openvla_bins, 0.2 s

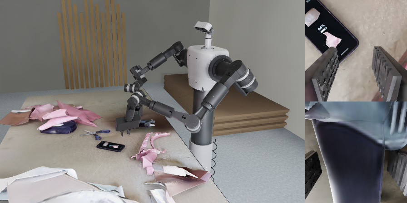R -108 175 2009, 0 94 33, 17 -33 93, 64. L -170 198 1673, -21 69 70, 90 -15 42, 35. Camera 874, 0 -94 -34

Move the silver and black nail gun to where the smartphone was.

128 128 128 128 128 128 203 128 128 128 128 128 128 108
